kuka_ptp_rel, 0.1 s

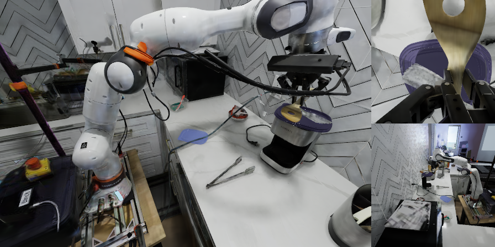R joints -14 23 -20 -59 12 99 -45, 655 -323 339, 25 -10 -96, -22 96 -16, 21. Camera 115 -564 573, 36 74 -57, 89 -45 -2

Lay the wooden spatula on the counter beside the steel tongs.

PTP_REL {A1 -0.04, A2 -2.49, A3 -0.10, A4 -3.47, A5 -0.98, A6 1.05, A7 0.03}
GRIP(0.0)
